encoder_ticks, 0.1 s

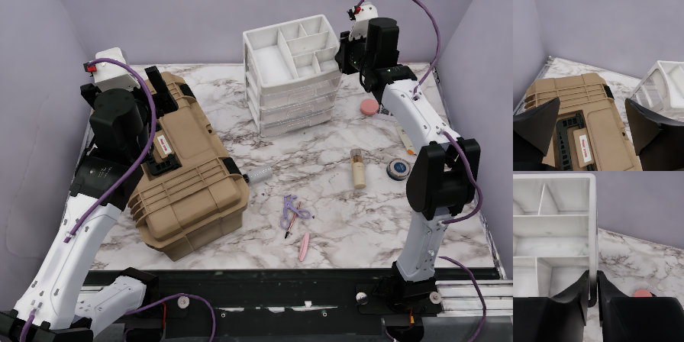R joints 9 112 101 -10 -7 -3, 576 -193 240, 89 27 -38, 29 -96 0, 9. L joints -19 59 68 -15 -28 -13, 343 264 384, 98 16 -8, 17 -97 18, 87. Camera -165 41 952, 49 -1 -87, -2 -100 0
2156,3326,3194,1934,1968,2008,9,1832,2717,2827,1880,1731,1895,87

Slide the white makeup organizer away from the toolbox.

2138,3344,3219,1954,1986,2015,0,1832,2717,2827,1880,1731,1895,87
